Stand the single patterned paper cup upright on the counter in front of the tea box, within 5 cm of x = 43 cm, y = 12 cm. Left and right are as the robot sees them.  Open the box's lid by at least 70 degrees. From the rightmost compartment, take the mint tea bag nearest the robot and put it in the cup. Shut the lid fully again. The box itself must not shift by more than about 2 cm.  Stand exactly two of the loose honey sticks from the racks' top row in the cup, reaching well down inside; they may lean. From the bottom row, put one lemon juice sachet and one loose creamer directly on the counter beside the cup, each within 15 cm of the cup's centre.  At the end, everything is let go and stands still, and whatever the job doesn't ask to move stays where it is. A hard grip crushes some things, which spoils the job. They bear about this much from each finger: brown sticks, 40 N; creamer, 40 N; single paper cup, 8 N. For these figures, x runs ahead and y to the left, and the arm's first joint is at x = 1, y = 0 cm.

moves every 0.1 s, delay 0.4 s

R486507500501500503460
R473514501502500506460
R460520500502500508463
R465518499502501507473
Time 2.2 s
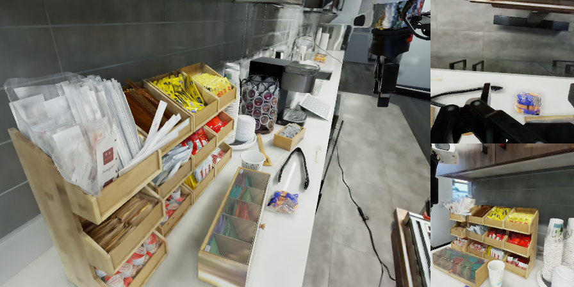C529 R602550401521598501461509408088e684484328

R463519498502501507483
R460519498502502509493
R455521498502502510500
R465517498502502508500
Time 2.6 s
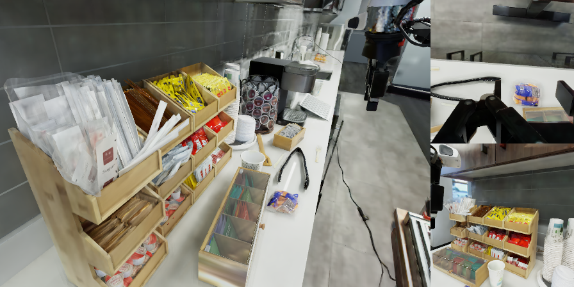C529 R596553401516599503462509408060e682483329

R464518498502502508500
R461519498502502509500
R456521498502502510500
R465517497501502508500
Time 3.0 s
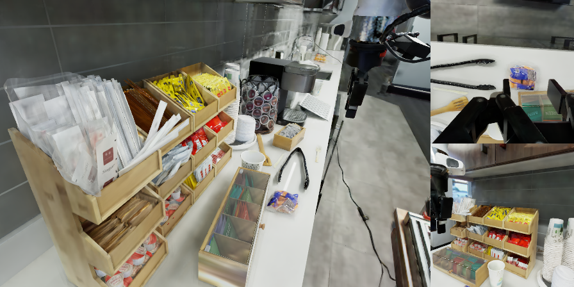C529 R585558402508600506461508408048e679482332

R464518497501502508500
R460518498502502509500
R455520498502502510500
R464517497502502508500
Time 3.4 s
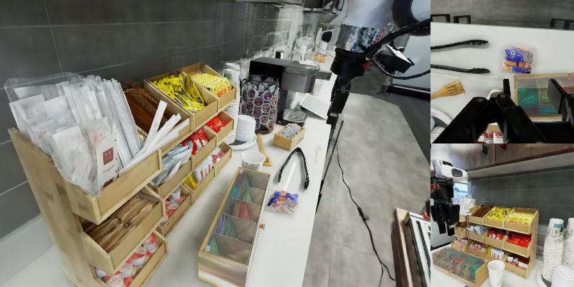C529 R574564402500600508461507408048e676481334

R464518497501502508500
R461519498501502509500
R456521498502501510500
R465517498501501508500
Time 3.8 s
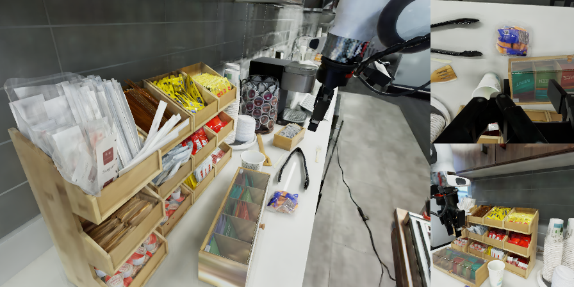C529 R563569402492599511460506409048e671479337

R464518498501501508500
R461518498501502509500
R456520498502502510500
R464517497501502508500
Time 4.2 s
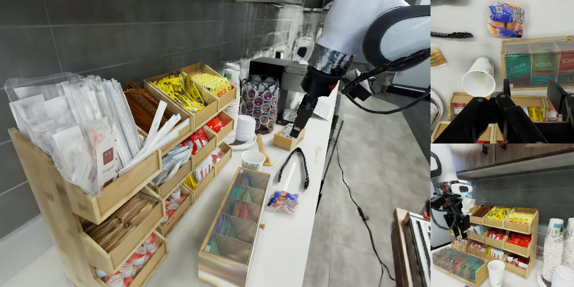C529 R552574402484598513459505409048e665478340

R463519498501502508500
R461519499501502509500
R455520500501501510500
R464517499501501508500
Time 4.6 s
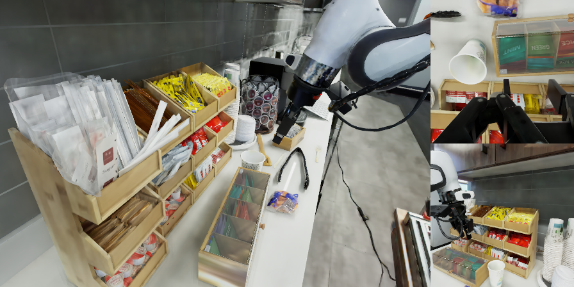C529 R543578402477596515459504409048e659478343

R462519500501501508500
R459519501501502508500
R454521502502502509500
R462517502502501507500
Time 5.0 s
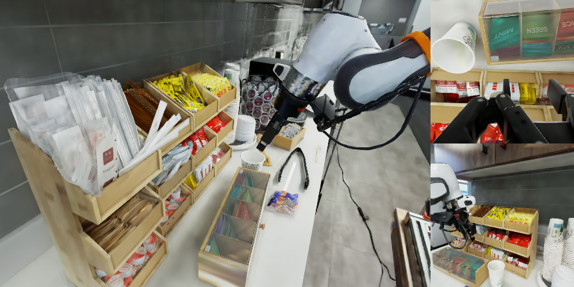C529 R532585402468593517459503409048e650478347

R461521503502501506500
R460523505502501507500
R458525505503501507500
R464522504502501506500
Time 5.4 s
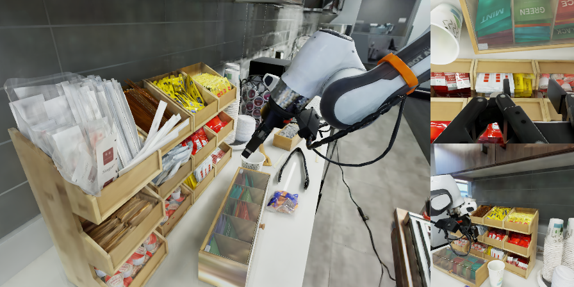C529 R522591401461590519458501409048e641479351

R467521504502501505500
R470517505502501505500
R473514506502500505500
R477512505502500504500
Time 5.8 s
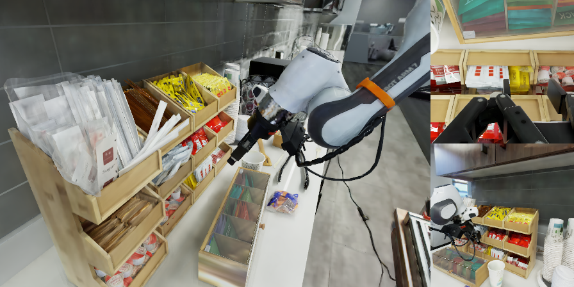C529 R512598402455587521458500409048e631482356

R482508504501500503500
R484506504501501503500
R486504503501501503500
R487504503502501503500
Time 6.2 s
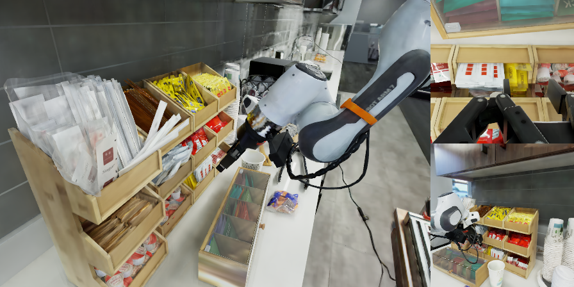C529 R505604402452585522458500409048e623486359

R487505503
R489504502
R489503502
R489503503
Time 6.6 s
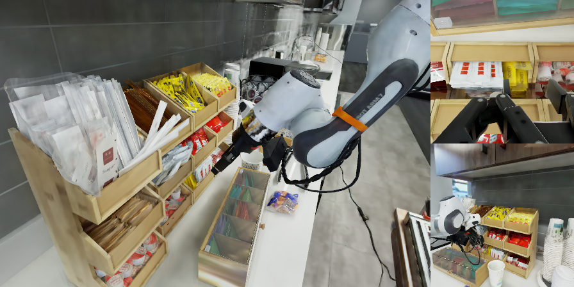C529 R502606403450584523458500409048e619488360

R491501503
R492500503
R494499502
R495498502
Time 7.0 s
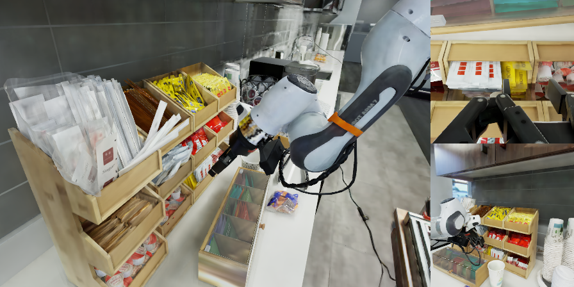C529 R500608403450583524457500410048e616490359

R496498501
R496498501
R496499501
R497500501
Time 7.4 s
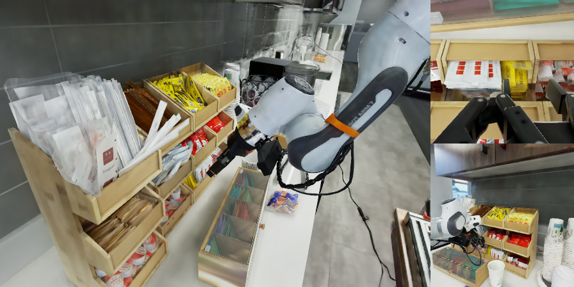C529 R499609403450583524457500410048e615490359

hold
hold
hold
hold
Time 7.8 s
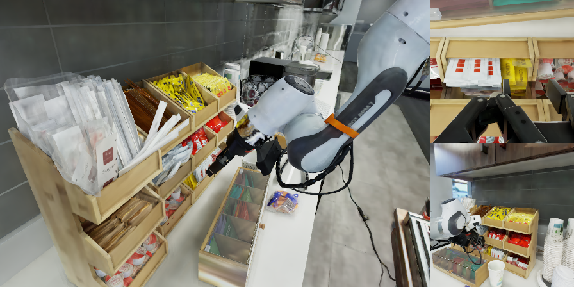C529 R498608403449583524457500410048e614491359

hold
R494511502
R487522504
R482532506
R479536507
R480531506
R482525506
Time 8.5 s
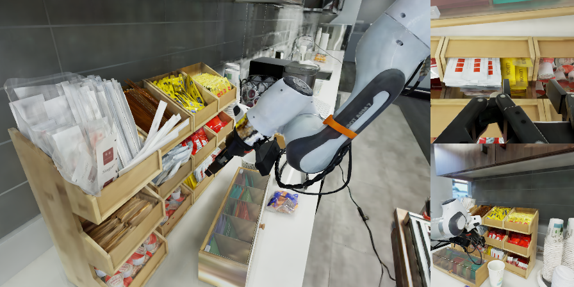C529 R497609404449582524457500410048e613492359

R484519506
R486515506
R489511505
R491509505
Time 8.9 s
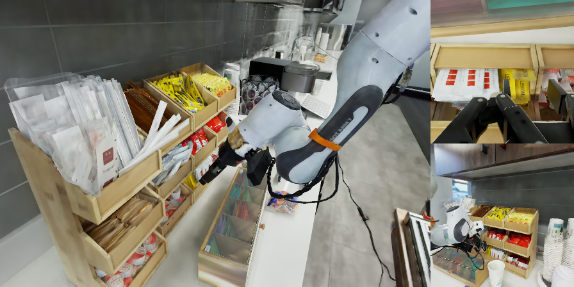C529 R493619405449583524458500409048e606497361

R493508505
R493508505
R494507504
R495507504
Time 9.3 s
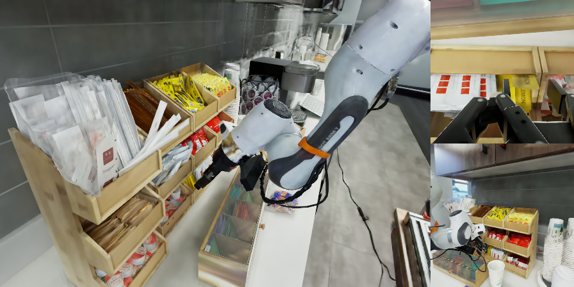C529 R489623406449583524458501409048e601502362

R495507504
R497505504
R498503504
R499501503
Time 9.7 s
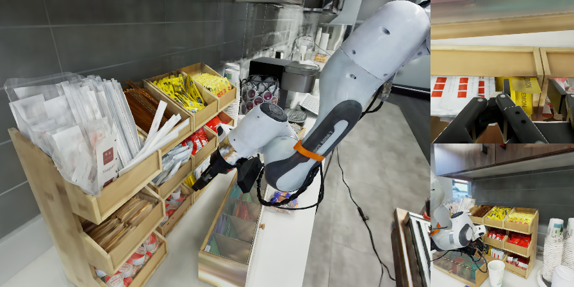C529 R488626407449583524458501409048e599504362

R500500503
R500500503
R500500502
hold
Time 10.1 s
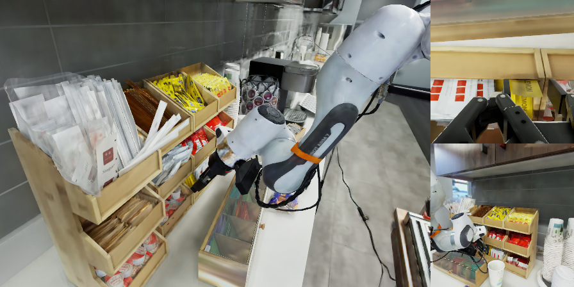C529 R487627407449582524458501409048e598505363

hold
hold
R500500499500499501460
R500500499501498500460
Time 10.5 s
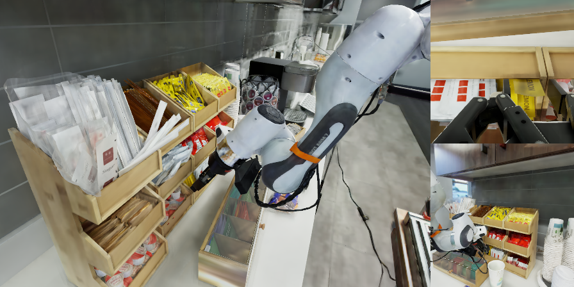C529 R487627407449582525457500410048e598505363

R500500500501499500460
R501500499500499500464
R501500499500500500474
R501500499500500500475
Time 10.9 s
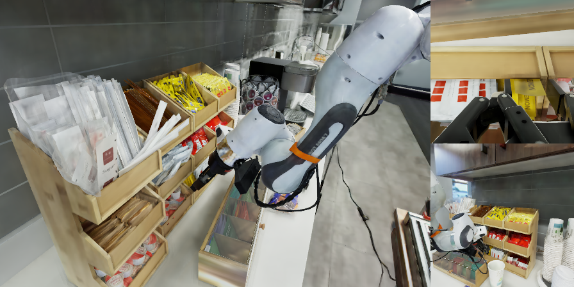C529 R486627408448582525456500410040e598505363

R501500500500500500475
R501500500500500500475
hold
hold
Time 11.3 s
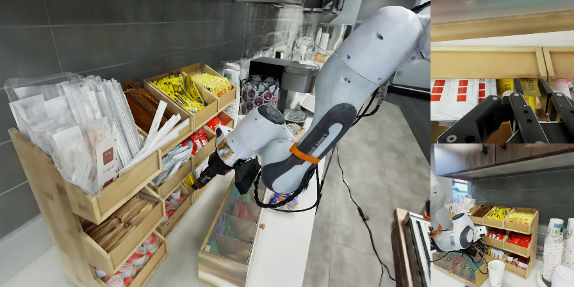C529 R486627408448582524457500410024e598505363

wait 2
R505490498
R510479495
R514469493
R519461491
R524453489
R529450487
R532446485500500497490
R535444484500500496490
R530459487499500496490
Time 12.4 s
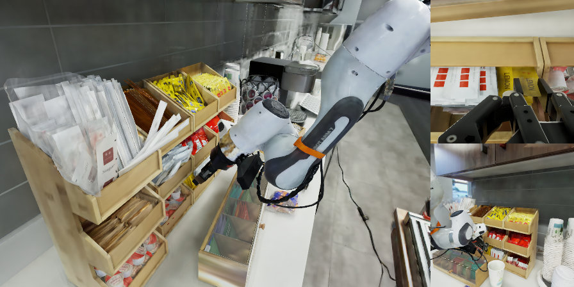C529 R487620407446581525457499410024e601502362

R525474491499500496490
R519489495499501497490
R514497497500501497490
R510500498500501497490
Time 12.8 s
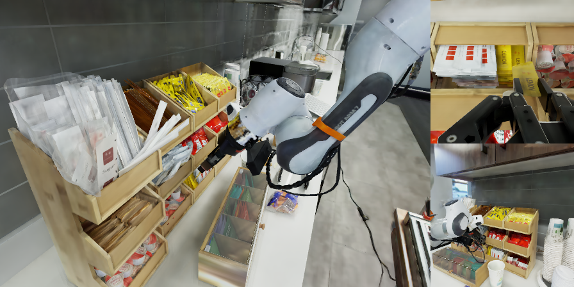C529 R492606404446580525458499409024e611493360

R508499499
R506497499
R505496499
R503496499
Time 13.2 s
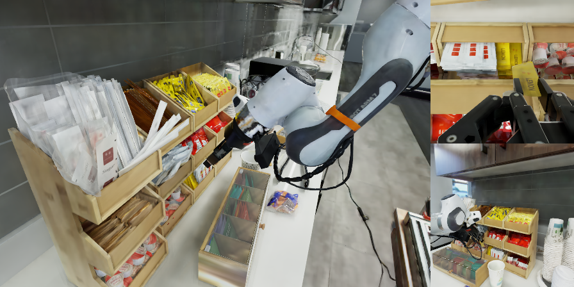C529 R496602403446581524458499409024e617489359

R502498499
hold
hold
hold
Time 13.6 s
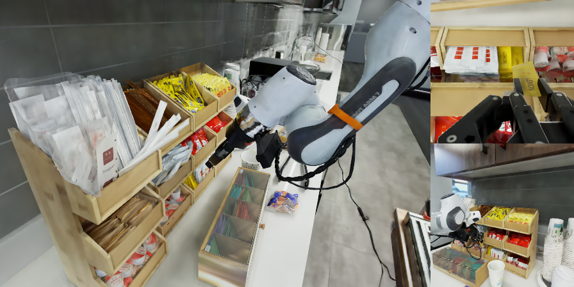C529 R497602403448582524457500409024e618489358

R498501501
R498501501
R498501501
R498501501
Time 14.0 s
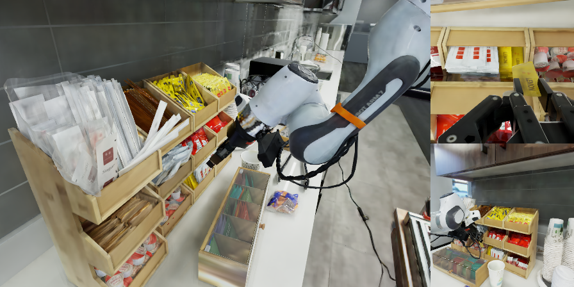C529 R498601402448582525457500410024e619488358

R498501501
R498501501
R498501501
R498501501
R498501501
R498501501
R498501501
R498500501
R506494490
R514487479500501500490
R522480469
R523481471
R530483467499505500490
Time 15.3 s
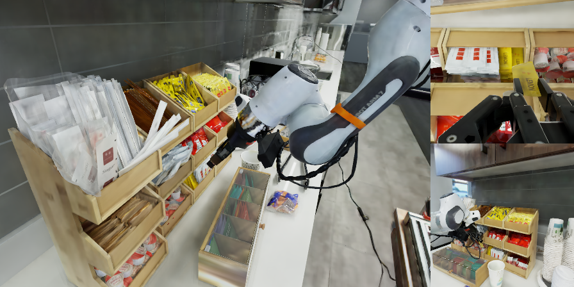C529 R498602402449582525457500410024e619488357

R536487466498509499490
R540490461498512499490
R533492468498509499490
R533492467498510499490
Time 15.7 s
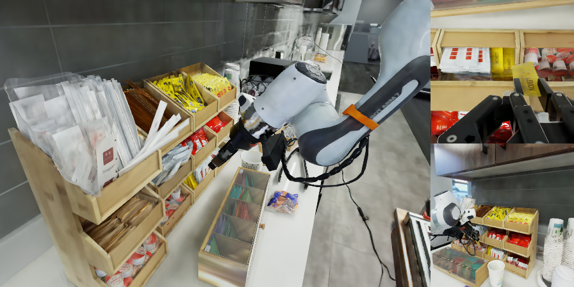C529 R500598396448581526457501410024e622486354

R535493466498512499490
R538494461498513499490
R532494468499510500490
R533494466499510500490
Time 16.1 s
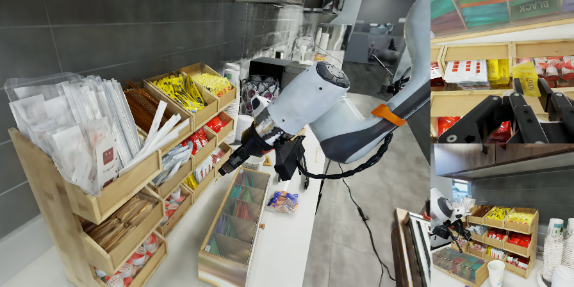C529 R507597387451582530449501414024e629482352

R535495465499511500490
R538495460499513499490
R532495467499510499490
R533494466499510500490
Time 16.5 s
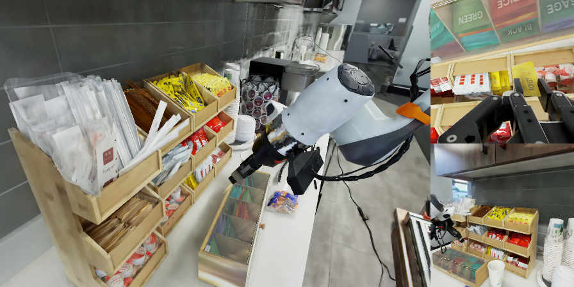C529 R514596378455582535439500421024e636480350

R536495466498511500490
R539497461498513499490
R534497467498510499490
R534501466498510499490
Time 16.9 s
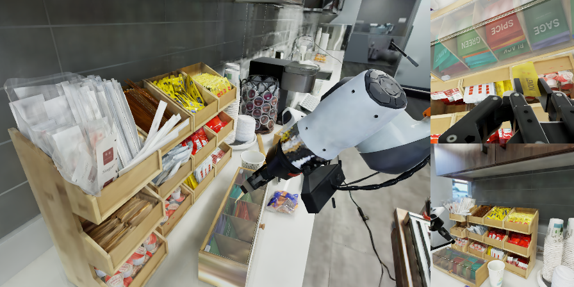C529 R521596369460583539431500428024e643479349

R536505466498511498490
R536507467498511498490
R531519471498510498490
R527530477498508498490
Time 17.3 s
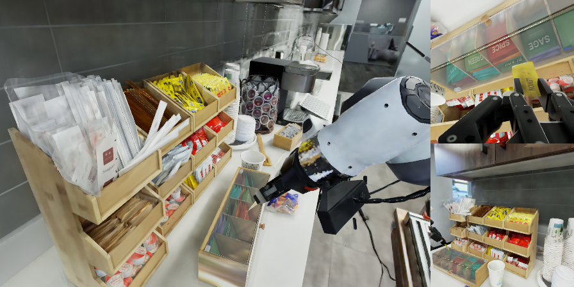C529 R528595359464582544423500436024e648478348

R521531485498506498490
R514539492499504498490
R507544496
R503549498
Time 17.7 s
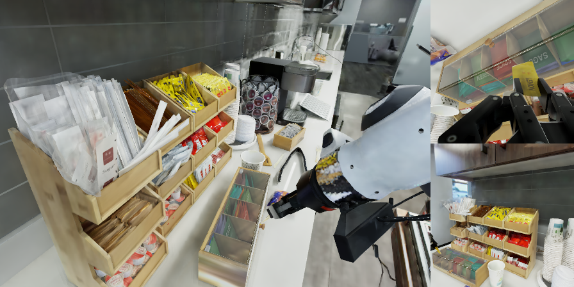C529 R534598351468583546417499444024e649478347

R502541497
R501538498
R498532498
R497529498
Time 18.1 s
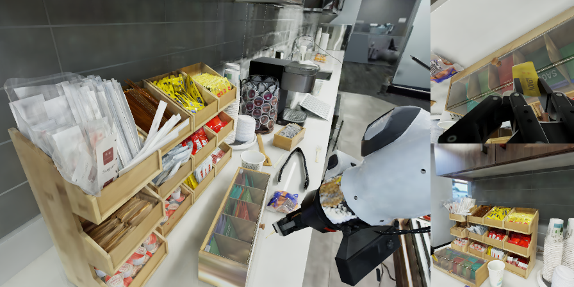C529 R538608350471583548415500448024e644478345

R497525497
R498522497
R498519497
R498517497
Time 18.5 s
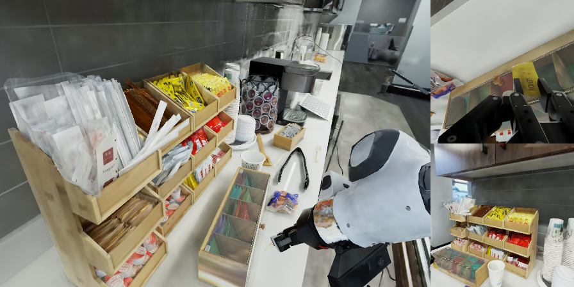C529 R539618350471583548414501448024e635480343

R499515497
R499513497
R500513497
R500513497
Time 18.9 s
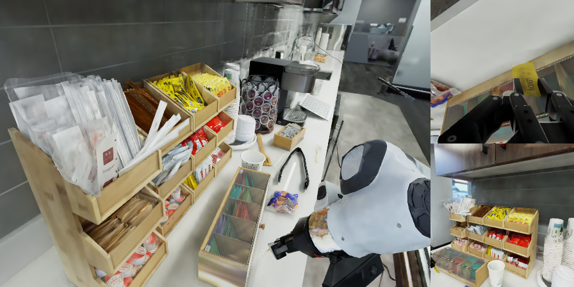C529 R538623350471583549414501448024e630482342

R500511497497499499490
R500509497497499499490
R500506497
R500504497
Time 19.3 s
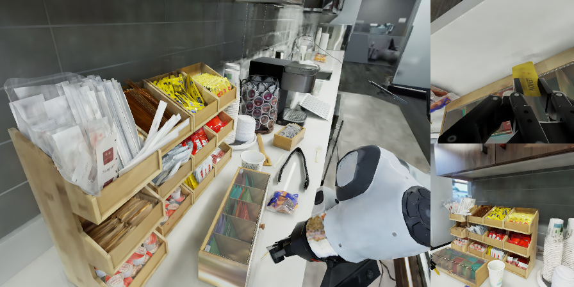C529 R538627350471583549414501448024e627483341

R501503497
R501503497
R502503498
R502503499
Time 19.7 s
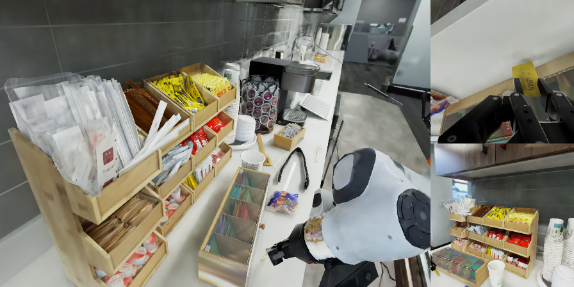C529 R538628351472583548414501448024e625484341

R502502499
R502501499
R502501499
R502501499
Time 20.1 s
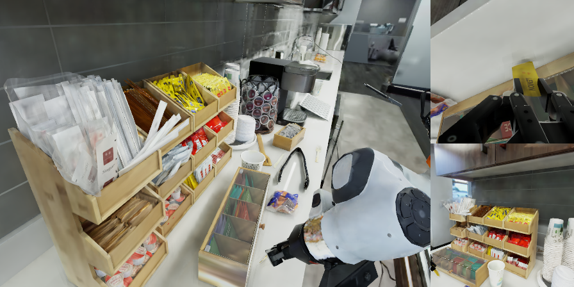C529 R537629350471584547415500448024e625484341

R502501499
R502501500
R502501500
R502501500
R502501500
R502501500
R502501500
R502501500
R502501500
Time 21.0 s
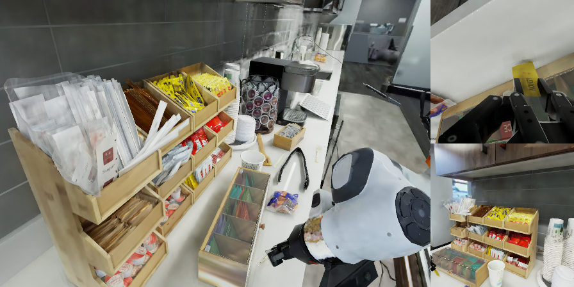C529 R537629350471584546415500448024e625484341

R502501500
R502500500500500500524
R502500500500500500524
R502481500499498499524
R502461500498497498523
R495442500497495499515
R490429500497493501505
